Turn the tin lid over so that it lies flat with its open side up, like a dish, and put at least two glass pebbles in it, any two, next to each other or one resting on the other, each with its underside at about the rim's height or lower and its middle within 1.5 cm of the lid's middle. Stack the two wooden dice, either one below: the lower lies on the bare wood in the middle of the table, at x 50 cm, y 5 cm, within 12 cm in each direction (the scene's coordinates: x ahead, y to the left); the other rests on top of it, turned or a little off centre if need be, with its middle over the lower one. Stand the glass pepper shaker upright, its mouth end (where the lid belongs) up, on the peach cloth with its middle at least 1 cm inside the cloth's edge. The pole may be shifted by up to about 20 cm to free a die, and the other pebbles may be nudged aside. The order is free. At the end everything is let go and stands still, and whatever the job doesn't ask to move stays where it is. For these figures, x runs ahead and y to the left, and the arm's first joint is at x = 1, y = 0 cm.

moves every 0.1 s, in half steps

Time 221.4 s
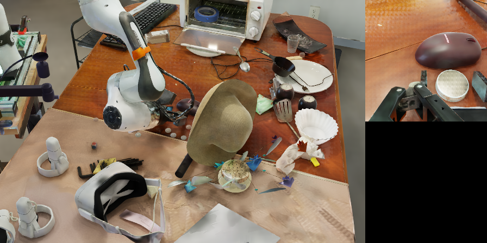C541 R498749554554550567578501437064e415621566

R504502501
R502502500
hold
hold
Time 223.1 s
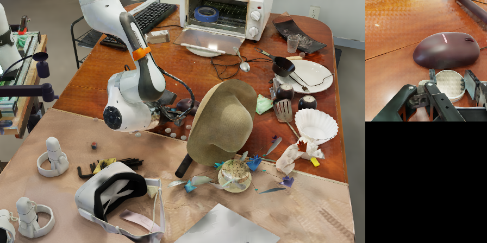C541 R498750554555551567577501437044e415621566

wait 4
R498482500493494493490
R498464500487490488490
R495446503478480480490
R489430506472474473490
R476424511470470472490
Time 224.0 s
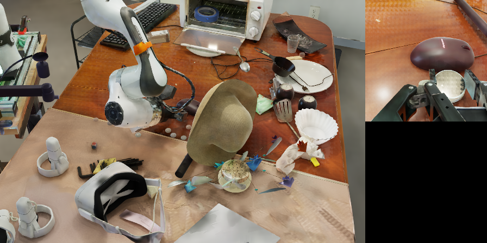C541 R500746553554552566581487443042e415618568

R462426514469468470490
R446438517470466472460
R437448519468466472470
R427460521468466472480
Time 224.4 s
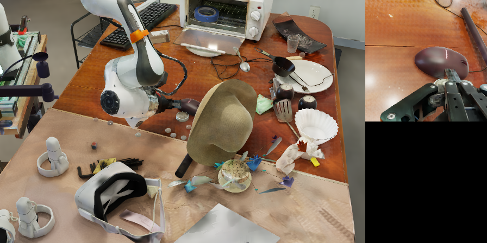C541 R496739554553554565585466459002e413611571

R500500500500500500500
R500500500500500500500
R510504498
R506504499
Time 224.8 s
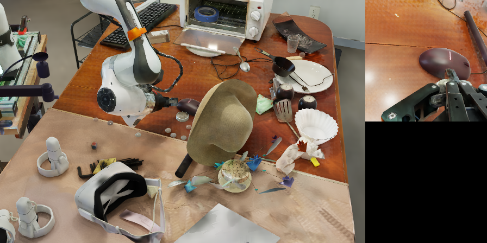C541 R494738554553554565585465460000e413609571

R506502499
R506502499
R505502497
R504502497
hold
